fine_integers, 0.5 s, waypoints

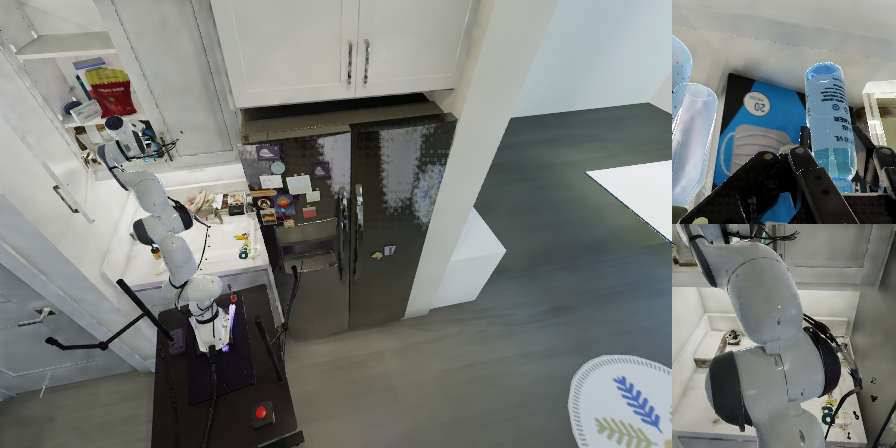R 699 122 601, 64 5 -77, -7 100 1, 30. Camera -940 -346 1503, 65 -24 -72, -34 -94 0
69873,12179,60145,-834,24463,401,3002

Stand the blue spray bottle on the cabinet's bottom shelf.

69750,11892,60096,-421,24396,196,0
